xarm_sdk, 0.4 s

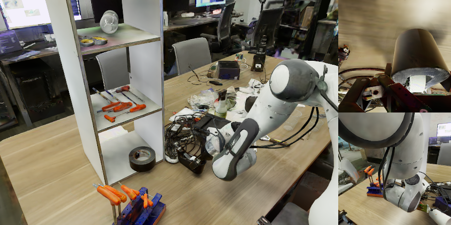R 612 -180 41, 52 5 -85, -15 99 -3, 62. Camera 61 432 836, 65 -54 -53, -63 -77 0
arm.set_servo_cartesian([611.7, -180.3, 40.7, -178.0, 31.6, -170.5])
arm.set_gripper_position(664)

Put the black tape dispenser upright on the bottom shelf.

arm.set_servo_cartesian([610.7, -179.8, 80.3, -178.1, 31.5, -170.5])
arm.set_gripper_position(239)
